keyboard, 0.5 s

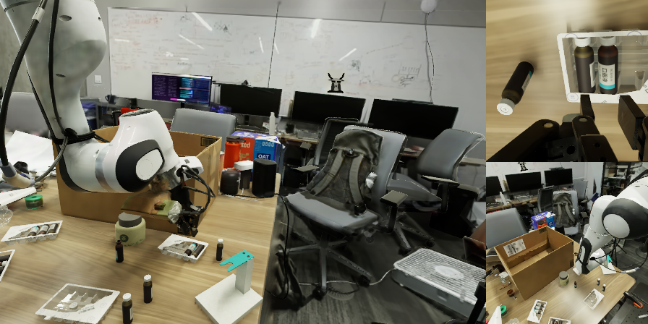R -113 373 587, 29 93 25, -90 17 40, 22. Camera 449, 2 27 96, 100 -9 0

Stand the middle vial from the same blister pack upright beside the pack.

> a5 f15 w1 i3 q5 l6
